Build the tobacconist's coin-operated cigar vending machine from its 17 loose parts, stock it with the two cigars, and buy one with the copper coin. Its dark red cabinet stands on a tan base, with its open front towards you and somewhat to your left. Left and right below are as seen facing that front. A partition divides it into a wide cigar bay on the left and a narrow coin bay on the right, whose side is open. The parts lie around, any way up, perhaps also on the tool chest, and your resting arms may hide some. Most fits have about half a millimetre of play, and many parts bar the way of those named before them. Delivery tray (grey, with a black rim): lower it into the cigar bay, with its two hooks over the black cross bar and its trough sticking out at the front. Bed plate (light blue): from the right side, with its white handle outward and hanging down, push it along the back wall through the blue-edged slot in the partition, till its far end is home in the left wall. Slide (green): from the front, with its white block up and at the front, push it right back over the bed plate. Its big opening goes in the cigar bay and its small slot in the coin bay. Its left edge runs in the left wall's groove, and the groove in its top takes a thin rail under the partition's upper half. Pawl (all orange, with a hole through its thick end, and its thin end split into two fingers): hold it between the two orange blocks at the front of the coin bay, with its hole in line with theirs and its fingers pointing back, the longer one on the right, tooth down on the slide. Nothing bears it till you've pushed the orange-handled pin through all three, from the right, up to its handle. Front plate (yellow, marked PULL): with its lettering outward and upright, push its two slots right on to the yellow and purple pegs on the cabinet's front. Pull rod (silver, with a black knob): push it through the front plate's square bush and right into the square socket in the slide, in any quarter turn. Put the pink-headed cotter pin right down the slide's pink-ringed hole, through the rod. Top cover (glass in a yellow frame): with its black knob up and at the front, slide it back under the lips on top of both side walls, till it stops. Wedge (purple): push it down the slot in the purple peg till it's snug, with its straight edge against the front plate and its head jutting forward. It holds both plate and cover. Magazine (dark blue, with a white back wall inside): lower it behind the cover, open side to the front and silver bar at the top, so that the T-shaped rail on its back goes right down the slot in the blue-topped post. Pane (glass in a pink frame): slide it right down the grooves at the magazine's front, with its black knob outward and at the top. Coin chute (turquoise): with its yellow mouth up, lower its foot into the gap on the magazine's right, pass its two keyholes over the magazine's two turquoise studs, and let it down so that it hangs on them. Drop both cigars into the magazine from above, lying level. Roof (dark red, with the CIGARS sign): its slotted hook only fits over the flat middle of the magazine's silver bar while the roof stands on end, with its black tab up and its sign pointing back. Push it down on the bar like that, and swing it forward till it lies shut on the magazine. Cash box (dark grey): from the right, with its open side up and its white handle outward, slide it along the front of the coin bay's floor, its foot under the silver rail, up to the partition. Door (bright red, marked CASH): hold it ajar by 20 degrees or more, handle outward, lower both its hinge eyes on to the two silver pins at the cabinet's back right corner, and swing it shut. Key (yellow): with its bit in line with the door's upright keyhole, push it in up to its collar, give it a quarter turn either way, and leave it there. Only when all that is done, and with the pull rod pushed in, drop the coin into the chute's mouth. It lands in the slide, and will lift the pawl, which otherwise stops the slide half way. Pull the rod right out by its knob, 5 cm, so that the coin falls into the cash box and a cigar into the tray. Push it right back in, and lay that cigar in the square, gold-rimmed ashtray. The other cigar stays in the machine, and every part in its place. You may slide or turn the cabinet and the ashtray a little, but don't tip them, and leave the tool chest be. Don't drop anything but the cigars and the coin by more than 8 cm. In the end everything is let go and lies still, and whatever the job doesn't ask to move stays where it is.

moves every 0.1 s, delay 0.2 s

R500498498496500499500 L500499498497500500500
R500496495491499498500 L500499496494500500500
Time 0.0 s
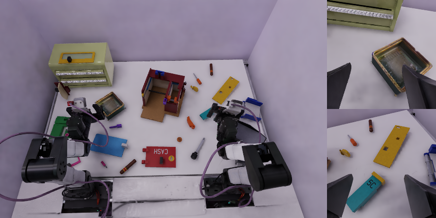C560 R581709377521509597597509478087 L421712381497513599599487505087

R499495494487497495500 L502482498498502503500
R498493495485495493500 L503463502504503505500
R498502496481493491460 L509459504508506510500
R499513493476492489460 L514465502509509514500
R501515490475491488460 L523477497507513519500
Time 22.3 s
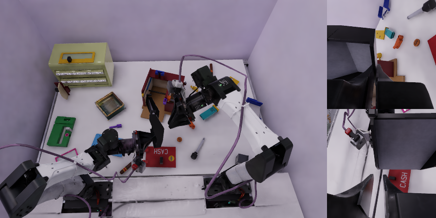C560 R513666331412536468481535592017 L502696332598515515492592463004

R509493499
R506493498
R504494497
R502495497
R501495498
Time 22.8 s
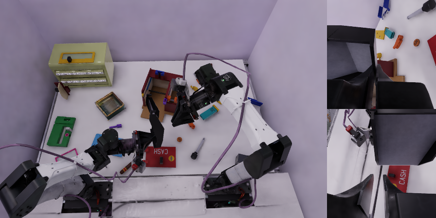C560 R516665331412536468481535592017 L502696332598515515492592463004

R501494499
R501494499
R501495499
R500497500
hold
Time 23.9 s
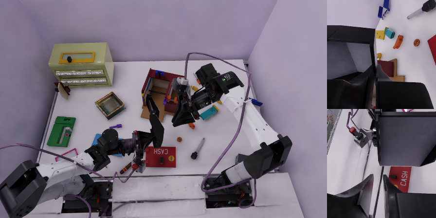C560 R516664331412534467480535591017 L502696332598515515492592463004

R507502519487515500540 L498507501496498505497
R509504521484518499533 L496516501492495510497
R511505520482519499528 L492524500487493516497
R512504519482519499515 L486531499484490521497
R514504518482520500500 L481534499483489523497
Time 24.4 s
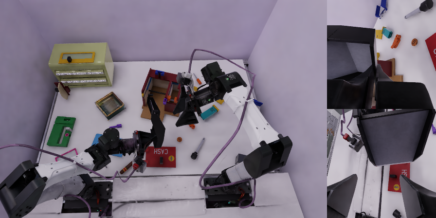C560 R518665337408532477493546589079 L503697331597519515488591460004

R514504519482520500500 L478537498482488525497
R515505519482520500500 L477536496482488524497
R514505520482520500500 L478531495483489522497
R514507520482520500500 L478525495485489520497
R515508520481521500500 L478521495486489519497
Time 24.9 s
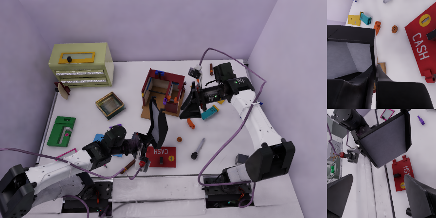C560 R524666345405529493514564576087 L499705331588544519472579446004

R515508520482521499500 L479519495486489518497
R516509522482522499500 L480519494486489518497
R516510523483523499500 L480520494486489519497
R517513524483524498500 L479521493487489519497
R517513524483524498500 L478520494487489519497
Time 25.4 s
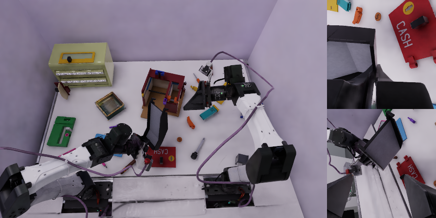C560 R531668353404527510529581551087 L495708330575563520463565434004

R517513525483524498500 L478519494488489518497
R517513526483525498500 L478518494488489518497
R517514526484526499500 L478517493488489518497
R517514526484526499500 L477517492488489518497
R518514526485526500500 L477517492488488519497
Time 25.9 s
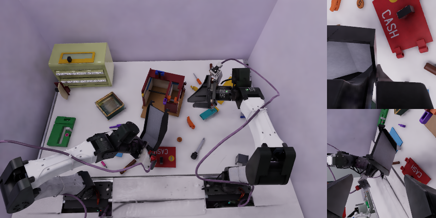C560 R537671360409531527537590522087 L491712329560578518458550424004

R518514527485527500500 L476517492489488520497
R518515526485527500500 L475518492489488520497
R518515526485528500500 L475517494489488521497
R519513526486528501500 L474517494489487521497
R520514527486529501500 L475516496489487522497
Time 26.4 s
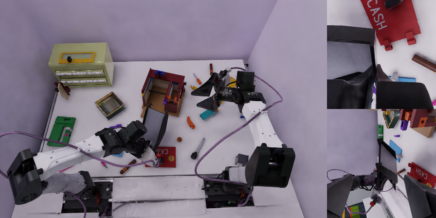C560 R541675366416536541537593495087 L488715328546588515457536417004

R520515527486529502500 L475516497489487522497
R520515527486529502500 L476516500489487522497
R521515526487529502500 L477515502490487522497
R519515523488526502500 L479515504491488521497
R518517520490524501500 L479514506491488520497
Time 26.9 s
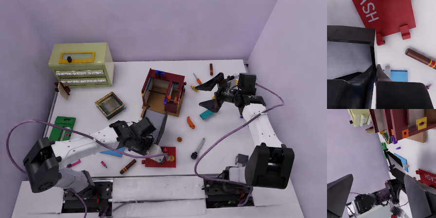C560 R546680373427542553528590467087 L487719329527596509460519411004

R514513515494518500500 L478513508492488519497
R511510511497513498500 L476512509492487519497
R509506509500510498500 L478511510493488517497
R508504508502508497500 L480510510494490516497
R507504507502507497500 L480508507494491514497
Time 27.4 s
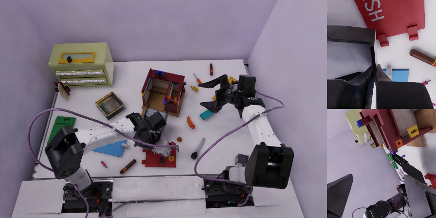C560 R550683377435548560519586452087 L488723334511599503465507406004

R507505507502506497500 L480505505495492512497
R506503505502505497500 L479504503496493511497
R504501504503504498500 L479503503496493510497
R503499503502502498500 L479503503496493509497
R501498501 L479503503496493509497
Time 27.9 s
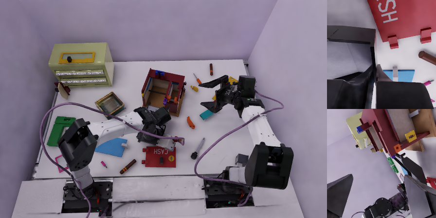C560 R551685378439549563518585451087 L490725339507600502468504405004

L479503503496494509497
L479503500496494509497
L479504498496495509497
L477504495496495509497
L477503494496495509497
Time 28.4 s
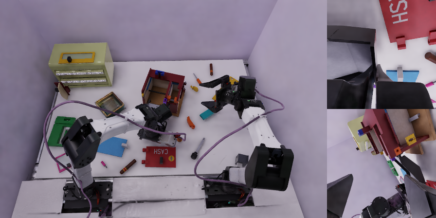C560 R552684379441548564518586452087 L491725342507600502470504405004

L477503494496495509497
L477503494496495509497
L479503495496496509497
L483503494497497507497
L489502495498498505497
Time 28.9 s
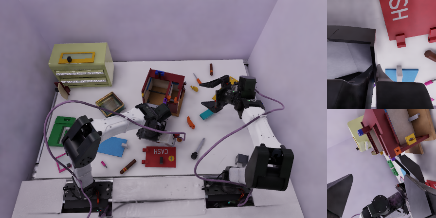C560 R552684379441549564518586452087 L489725342505600501472503404004

L494500496
L498500497
hold
hold
hold
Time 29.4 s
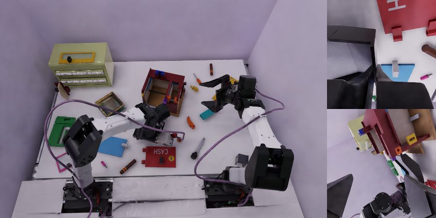C560 R552684379441549564518586452087 L485726341499600499475499403004

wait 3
L500501502
L499502504
L498503506501501501497
L498504507
L498504508
L498504509
L499503509
L501501510
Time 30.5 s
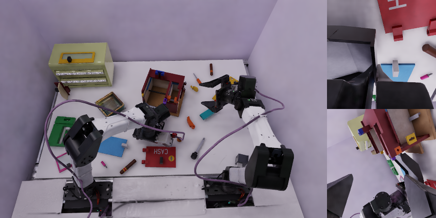C560 R551684379440549564518586452087 L485726342498600499475499403004

L502500509
L503499509
L503498508
L503498509
L503498509
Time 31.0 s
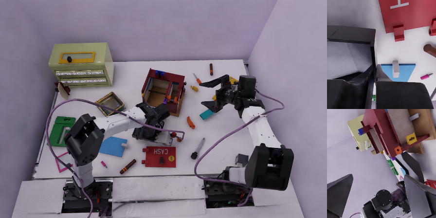C560 R551684379440549564518586452087 L484727342497600499476498403004

L503498509
L503498507
L502499504
hold
hold
hold
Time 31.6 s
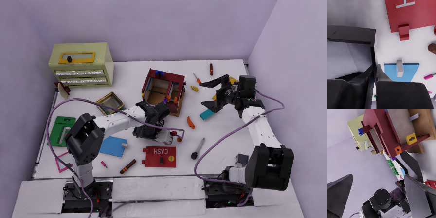C560 R551684379440549564518586452087 L485727344498600500474499403004

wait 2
L500499500
L501499501
L501499501
L501498502
hold
L500500501500500500497
L500500502
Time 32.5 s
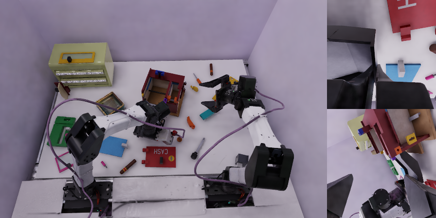C560 R551684379440549564518586452087 L485726345498600500474500404003

L500501503
L501501503
L501501504501499499497
L501500505
L502500506
L502500507
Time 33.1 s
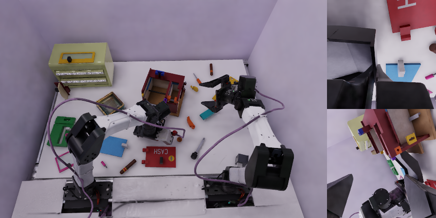C560 R551684379440549564518586452087 L485726345498600500474499404004

L502500508
L502500509
L503501510
L503501510
L503502510
L504502510502499498497
L504501510502499498497
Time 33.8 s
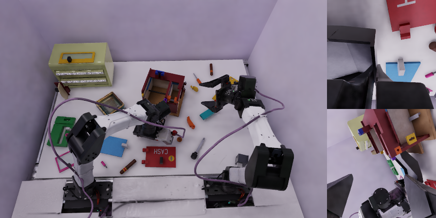C560 R551684379440549564518586452087 L485726345497600499473498404004

L504501510502499497497
L504501510502498497497
L505501509503498497497
L505501509503498497497
L505501509503498497497
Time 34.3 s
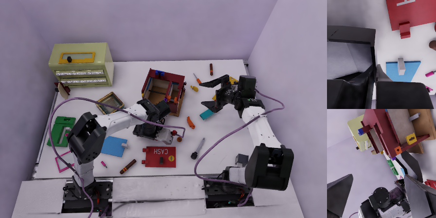C560 R551684379440549564518586452087 L485726345496600498472497404004

L505501509503498497497
L505501509503498497497
L505501509503498498497
L505501509504498498497
L505500506504498498497
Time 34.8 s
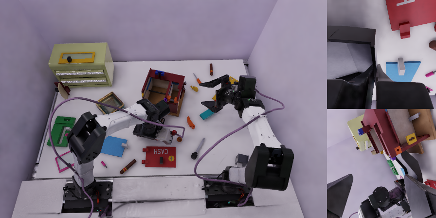C560 R551684379440549564518586452087 L485726345497600497472496404004

L504500503504499498497
L504500501504499498497
L503500499504499498497
L503500501504498498497
L503499503504498498497
L501498503504498498497
L500498503504498498497
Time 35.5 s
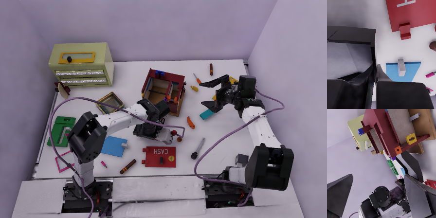C560 R551684379440549564518586452087 L485727345497600497472496404004

L499498504504498498497
L498499504504498498497
L498499504504498498497
L498498504504498498497
L500497503504498498496
L502497502504499498496
L504497502504499498496
L505497501504499498496
L507497501504499498496
L509497500504499498496
L509497500504499498496
L508497501504499498496
L507497502504498498496
L506497504504498498496
L505497505503498498496
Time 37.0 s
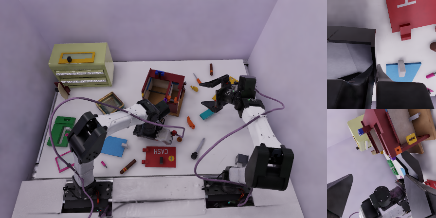C560 R551684379440549564518586452087 L485727345497600497473497404004

L504497506503499498496
L504497507503499498496
L503497508503499498496
L503497508503499498496
L503497508503499498496
L503497508503499498496
L503497508503499498496
L503497508503499498496
L503497508503499498496
L503497508503499498496
L503497508503499498496
L503497508503499498496
L503497508503499498496
L503497508503499498496
L503497508503499498496
L503497508504499498496
L503497508503499498496
L503497508503499498496
L503497505503499498496
L503497501503499498496
L502497501503499498496
L502497498503499498496
L501497496503499498496
L501497495503499498496
L500497493503499498496
L499496490503499498496
L499494490503500499496
L498493490
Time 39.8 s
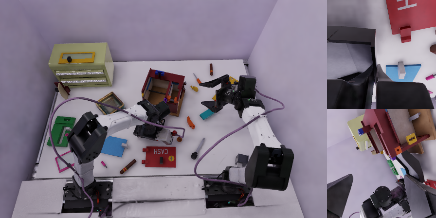C560 R551684379440549564518586452087 L485728345498600498474498404004

L497492491
L496493491
L496493491
L496493491
L496493491
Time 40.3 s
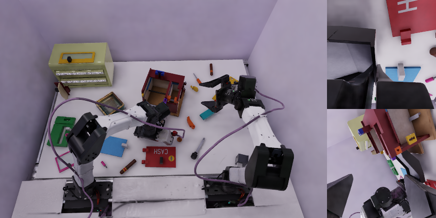C560 R551684379440549564518586452087 L486728345499600500474500403004

L496495492
L496497491
L495501490496501502497
L495503490495501502497
L496502491496501502497
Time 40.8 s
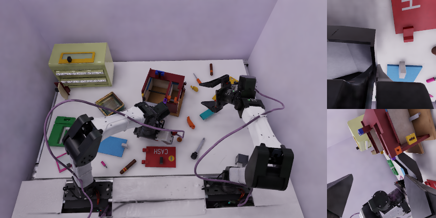C560 R551684379440549564518586452087 L486726345500600505475505403004

L497501493496501501497
L498501495497501501497
L499501497
L499501498
hold
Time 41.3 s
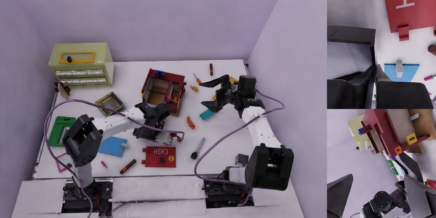C560 R551684379440549564518586452087 L485726343498600502475502403004

hold
hold
hold
L500501503
L500501504
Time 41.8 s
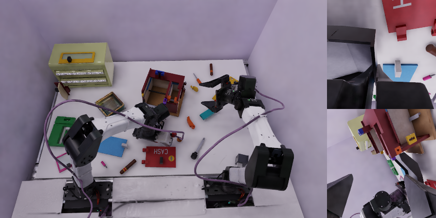C560 R551684379440549564518586452087 L485726343499600501474501403004

L500501505
L501502505
L501502506
L501502507
L501502507
L502502506
L501502506
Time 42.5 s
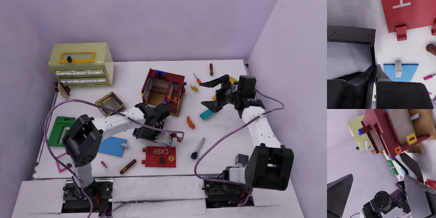C560 R551684379440549564518586452087 L485726343499600501473501404004

L501502506
L501502506
L502502505
L502502504
L502501502
hold
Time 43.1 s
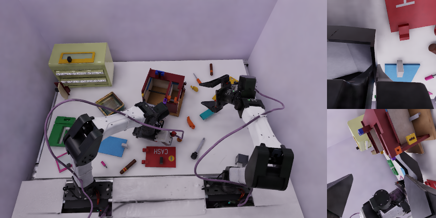C560 R551684379440549564518586452087 L485727344499600501474501403004

hold
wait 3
L501500501
L501501502
L502501503
L501501503
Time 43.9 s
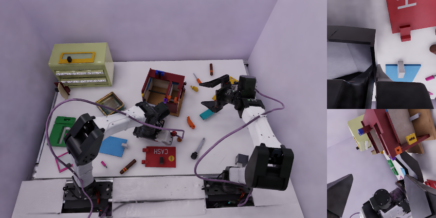C560 R551684379440549564518586452087 L485727345499600501474501404004

L501501503
L501501503
L501500504
L502501505
L502501506
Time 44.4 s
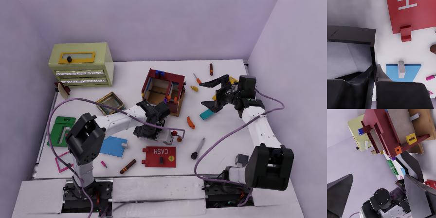C560 R551684379440549564518586452087 L485727345498600501474500404004

L501501507
L501501508
L501500509
L502500510
L502501510
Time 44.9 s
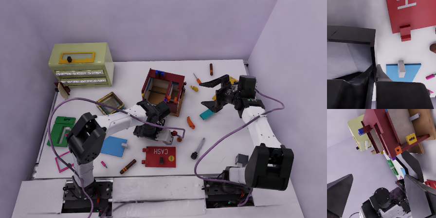C560 R551684379440549564518586452087 L485727345497600499473498404004

L503501510
L503502510503499499497
L503501510503499499497
L503501510503499498497
L503501510503499498497
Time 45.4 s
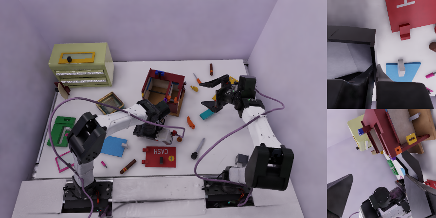C560 R551684379440549564518586452087 L485727345497600498472497404004

L504501510503498498497
L504501510503498498497
L504501509503498498497
L504501509504498498497
L504500509504498498497
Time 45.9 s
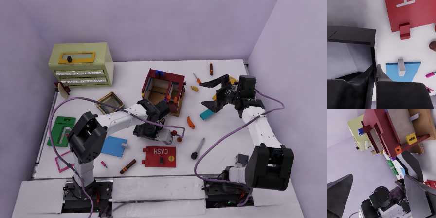C560 R551684379440549564518586452087 L485727345496600497472496404004

L504500509504498498497
L504500509504498498497
L504500509504499498497
L504500509504499498497
L504500509504499498497
L504500506504499498497
L503500504504499498497
L503500502504499498497
L502501500504499498497
L502500502504499498497
L502500503504499498497
L500499504503499498497
L499499504503499498497
L498499504503499498497
L497499505503499498497
L497499504503498498497
L497499504503498498497
